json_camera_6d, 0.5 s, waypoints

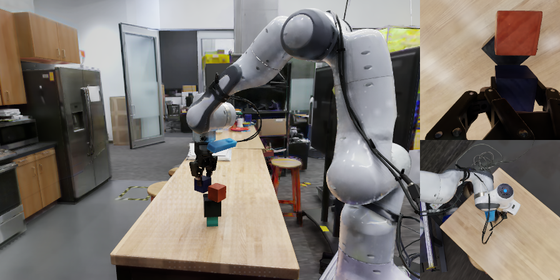R -22 164 1005, 0 98 20, -64 15 -75, 50. Camera 529, 0 -98 -20
{"arm": {"position": [-0.022, 0.164, 1.005], "rotation": [0.766, 0.123, -0.631, -0.643, 0.152, -0.751], "gripper": 0.050}}

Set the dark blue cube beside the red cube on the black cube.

{"arm": {"position": [-0.007, 0.181, 0.995], "rotation": [0.762, 0.123, -0.636, -0.648, 0.158, -0.746], "gripper": 0.011}}
